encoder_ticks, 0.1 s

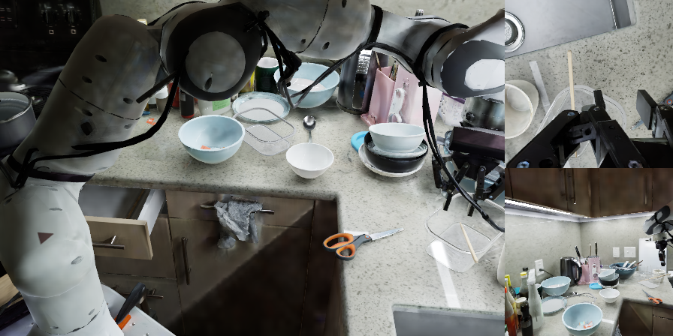R joints -24 37 -20 -75 6 105 -57, 532 -453 200, -17 -3 -99, -27 96 2, 34. Camera -208 -515 766, 65 47 -60, 58 -81 0
1775,2467,1819,1193,2120,3243,1395,34

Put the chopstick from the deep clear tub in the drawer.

1740,2557,1823,1322,2128,3210,1383,34
